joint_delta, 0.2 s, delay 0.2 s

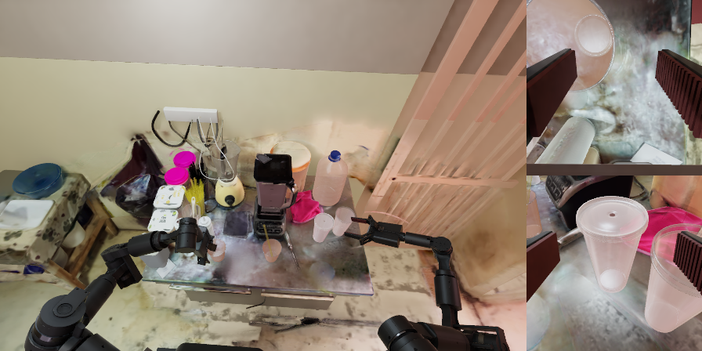R joints -108 48 131 -78 122 79 -78, 580 -438 202, 43 79 -43, 88 -47 2, 83. L joints 32 75 -49 -100 -51 110 18, 435 190 129, 16 -4 -99, -98 15 -17, 61. Camera -73 -65 1228, 68 3 -74, 6 -100 2

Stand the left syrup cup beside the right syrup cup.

R500500500500500500500502 L493503508516499490528499
